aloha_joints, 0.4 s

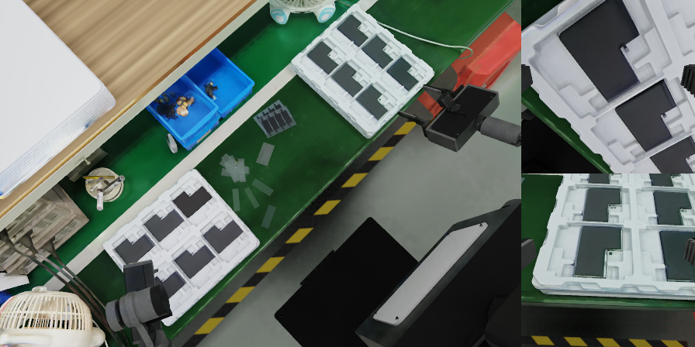R joints 66 -69 -69 -139 28 65 1, 320 -393 152, 80 1 -60, 3 -100 3, 92. L joints -114 -77 106 -107 -25 119 -81, 432 399 84, 8 -8 -99, 82 -56 12, 92. Camera 268 208 1187, 18 -17 -97, -70 -72 0
[-1.991, -1.346, 1.854, -1.870, -0.437, 2.078, -1.409, 1.00, 1.144, -1.196, -1.212, -2.429, 0.488, 1.126, 0.024, 1.00]

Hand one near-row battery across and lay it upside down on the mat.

[-2.024, -1.305, 1.838, -1.710, -0.538, 2.002, -1.731, 1.00, 1.144, -1.196, -1.212, -2.429, 0.488, 1.126, 0.024, 1.00]
